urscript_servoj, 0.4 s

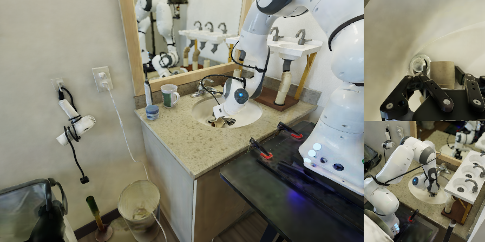R joints -4 52 4 -118 -151 150 25, 541 -17 -124, 57 -21 -80, -74 -55 -38, 58. Camera -159 633 489, 74 -40 -55, -48 -88 -1
servoj([-0.0775, 0.9099, 0.0704, -2.0600, -2.6420, 2.6197, 0.4384])
rq_move(87)

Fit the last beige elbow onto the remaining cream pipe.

servoj([-0.0775, 0.9101, 0.0714, -2.0678, -2.6356, 2.6117, 0.4422])
rq_move(230)
